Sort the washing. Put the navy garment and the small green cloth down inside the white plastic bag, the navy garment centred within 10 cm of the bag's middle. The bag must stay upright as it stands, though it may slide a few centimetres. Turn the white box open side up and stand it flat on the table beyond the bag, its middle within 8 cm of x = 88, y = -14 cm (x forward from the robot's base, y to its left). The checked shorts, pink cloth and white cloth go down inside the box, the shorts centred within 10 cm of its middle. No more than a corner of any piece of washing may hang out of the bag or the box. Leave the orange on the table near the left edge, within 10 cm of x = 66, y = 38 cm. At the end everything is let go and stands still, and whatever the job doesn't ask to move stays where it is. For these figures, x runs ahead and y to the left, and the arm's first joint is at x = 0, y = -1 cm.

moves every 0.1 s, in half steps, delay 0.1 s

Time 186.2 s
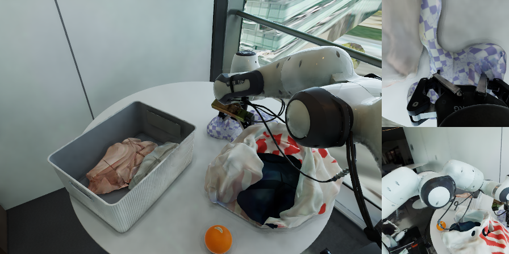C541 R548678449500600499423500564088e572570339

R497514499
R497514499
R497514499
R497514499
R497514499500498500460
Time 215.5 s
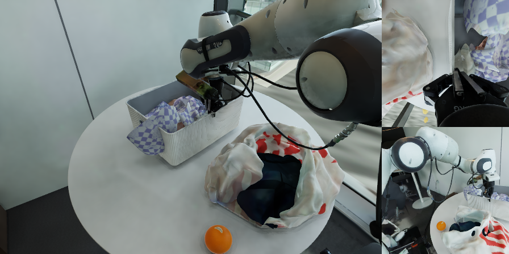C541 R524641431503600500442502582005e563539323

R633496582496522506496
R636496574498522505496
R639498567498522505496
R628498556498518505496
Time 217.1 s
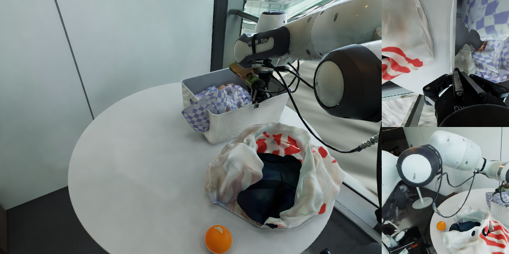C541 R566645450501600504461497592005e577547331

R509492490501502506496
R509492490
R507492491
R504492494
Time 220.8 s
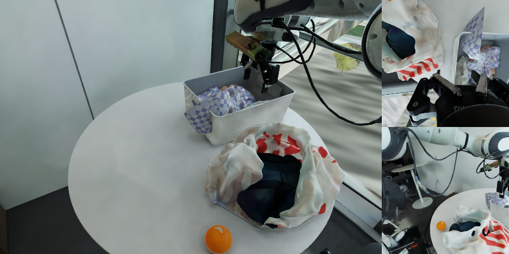C541 R555614430498600501454498589088e577523312

R449504289503484497500
R449502289506482498500
R450500291506482498500
R451498295507482497500
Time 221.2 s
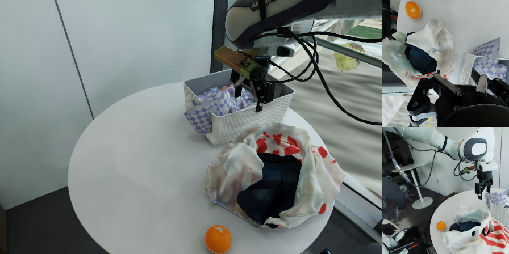C541 R544615404498600498446500584088e577512294

R455498297507484497500
R454500302507484497500
R456500306507484497500
R457502307508482499500
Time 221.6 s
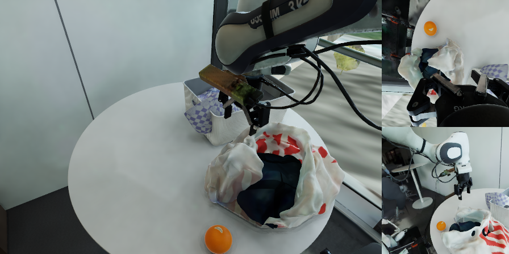C541 R534614377499600497439502579088e580505276

R456506310508482499500
R455510313507484501500
R458540325508486503500
R463568337508486503500
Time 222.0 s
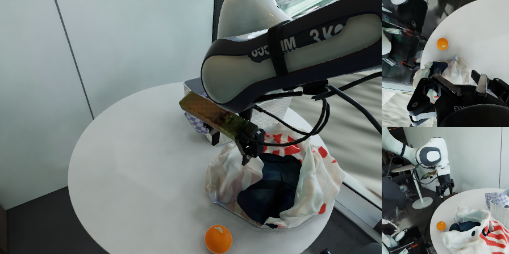C541 R524614351501600497432503573088e584503260

R480616378508490503500
R496652415507496501500
R510676452
R513688475
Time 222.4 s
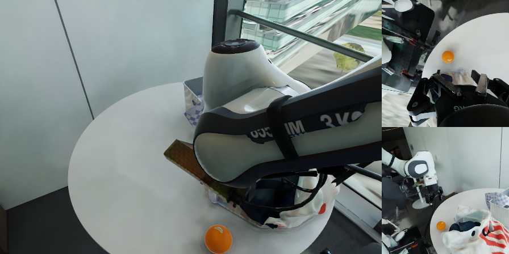C541 R518628334501600499428501569088e584504255

R513640490
R512588497
R510540502
R506512504
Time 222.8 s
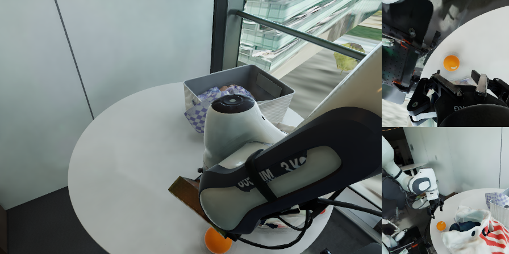C541 R519648331501600497429502570088e577504267

R506500504507498501500
R508500503507498501500
R511500500
R514502496
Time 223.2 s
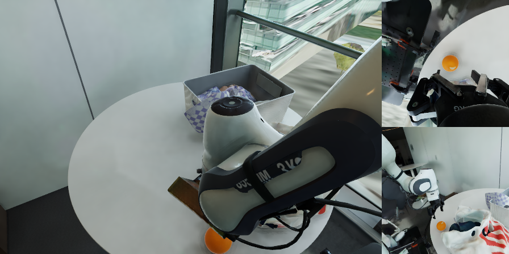C541 R518649332500600499428501570088e577504268

R513500494
R508498494
R506496498
R502496499
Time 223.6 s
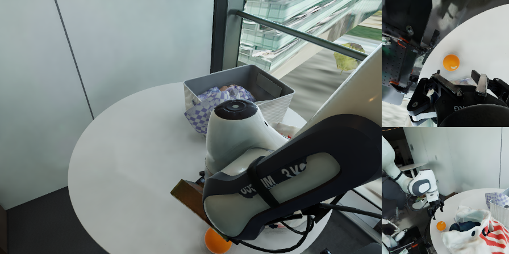C541 R520649332500600500428500570088e577504267

hold
hold
hold
hold
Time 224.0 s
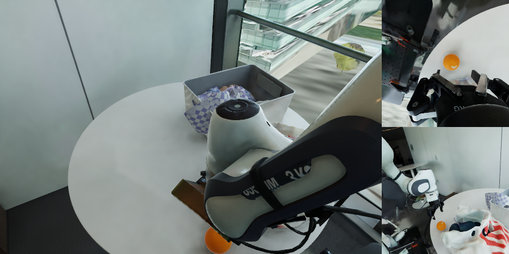C541 R520649332500600500428500570088e577504267

hold
R500528500
R501552502
R501572502
R498582501
R496578502
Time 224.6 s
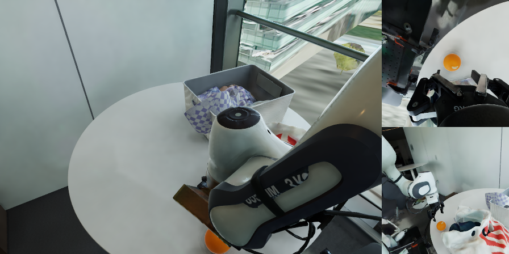C541 R521653332500600502428499569088e576505270

R494570501
R493562503
R492556506
R493552509
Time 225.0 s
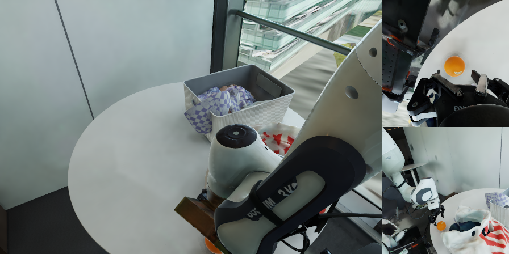C541 R521662331500600501428499569088e572507279

R494550511
R494550511
R493548509
R491548508
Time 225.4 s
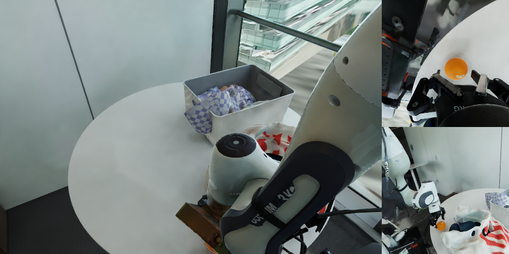C541 R521668331500600501428499569088e570509285

R490548507
R490538507
R491528508
R491520510
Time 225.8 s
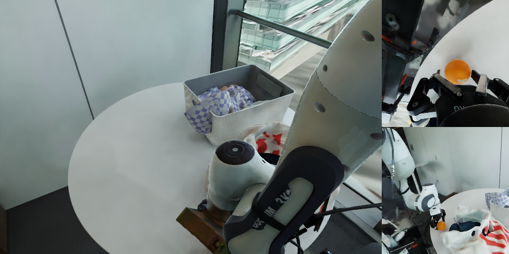C541 R521672331500600500428499570088e567512290

R493514509
R493512509
R494512507
R494512507
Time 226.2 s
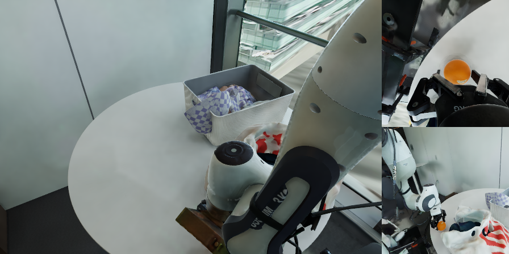C541 R521673331500600500428499570088e567512291

R495510504
R499506503
hold
hold
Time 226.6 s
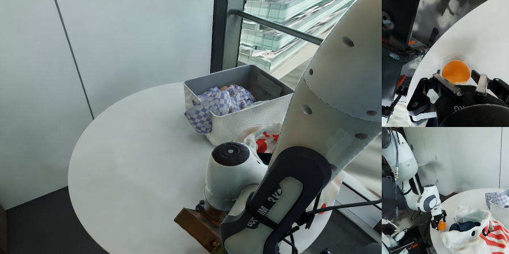C541 R520675332500600500428500570088e565514293

hold
hold
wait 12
R503498497497500499460
R503498497497500499460
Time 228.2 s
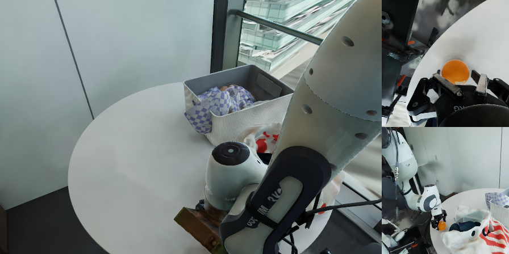C541 R520674332500600500428500570087e565513293

R501498497497500499460
R501498497497500499460
R502500499497500499460
R502500499499500498460
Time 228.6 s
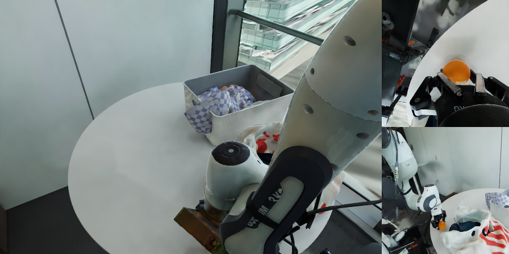C541 R520674332500600500428500570074e566513292

R502476499499500498460
R498452501
R478420516500494500490
R463396531503490501490
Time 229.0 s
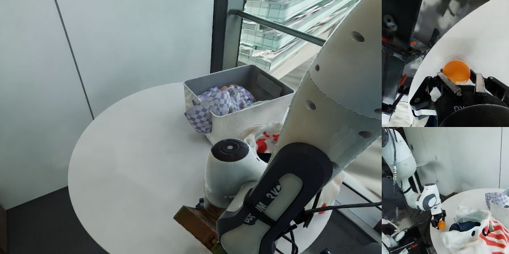C541 R520672332500600499428501570074e567512290

R429410557503480501490
R399434578503470501490
R374468593500466500490
R361498603497464499490
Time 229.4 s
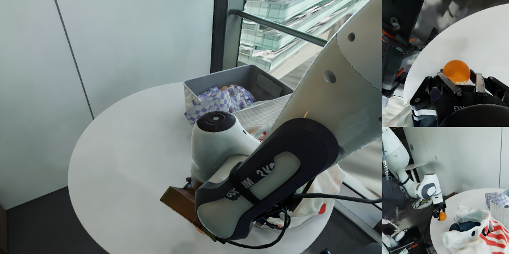C541 R511657338500600501421499562074e569509283

R353518609496462500490
R347532611496462500490
R345538612495462498490
R344540613497462497490
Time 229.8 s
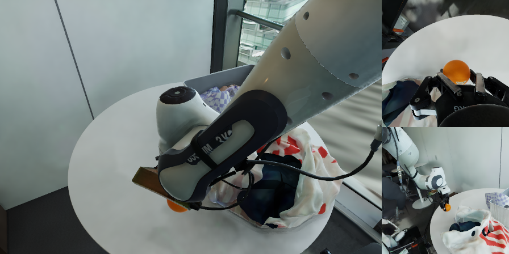C541 R492654352499600501411499546074e564514293

R344538613497462497490
R343538615499462498490
R343538617499462498490
R344540619501462497490
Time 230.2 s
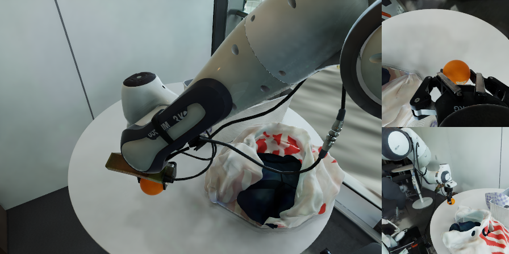C541 R472654366499600499404499529074e555526306

R348556617501460497490
R351572614501458497490
R383604592500470496490
R411628573501484497490
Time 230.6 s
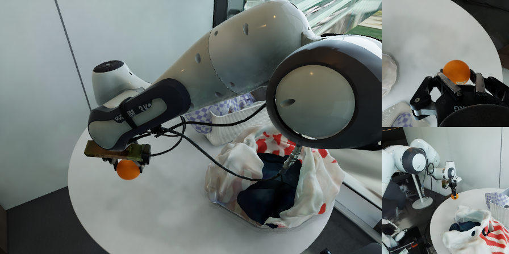C541 R453655379499600498400499509074e545542315

R444630552503494497490
R468622538505496496490
R482588529507498495490
R488558523508498494490
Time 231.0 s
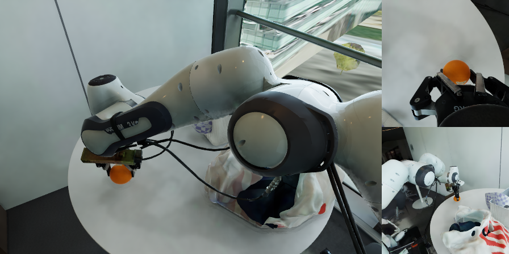C541 R445668384498600496400498504074e538559319

R489536520508498494490
R492528517508498494490
R496530515508498492490
R497534512508498492490
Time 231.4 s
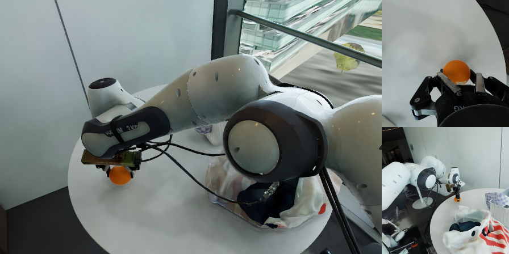C541 R444670385497600496400498504074e537563320

R498534510507498495490
R496526506505500496490
R496512506
R499502507
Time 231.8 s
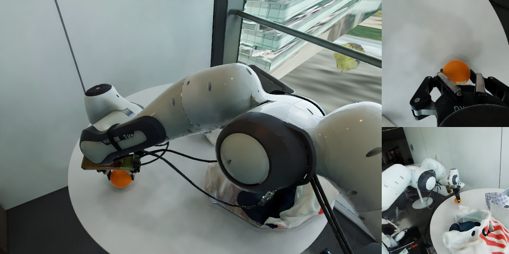C541 R444674386501600499400501502074e535566319

R501502506
R502502504
R503502503
R503502501
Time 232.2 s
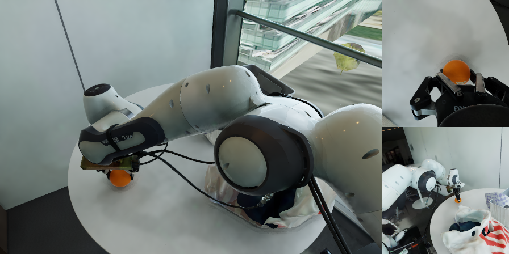C541 R443674387501600499400501503074e534567319

R504502500
R504500500500502500515
R504498500500502500515
R504498500500502500515
